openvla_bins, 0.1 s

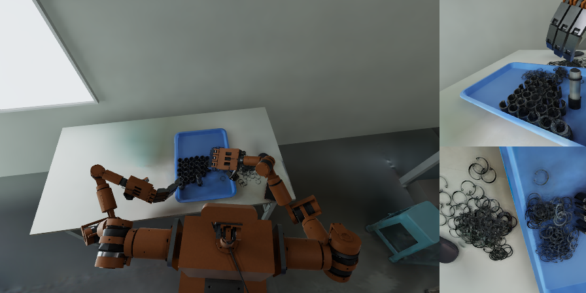R 68 148 1389, 53 41 74, 33 71 -63, 114, tips -129 -30 147, -226 -162 111, -203 -195 108, -175 -220 96. L -381 191 1343, 5 -57 82, 93 -27 -24, 121, tips -131 38 143, -216 177 107, -191 209 105, -161 232 94. Camera 1399, 0 -56 -83

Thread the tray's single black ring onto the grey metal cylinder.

131 130 126 127 130 123 255 128 128 128 128 128 128 128 128 128 128 128 128 128 128 128 128 128 128 255 128 128 128 128 128 128 128 128 128 128 128 128
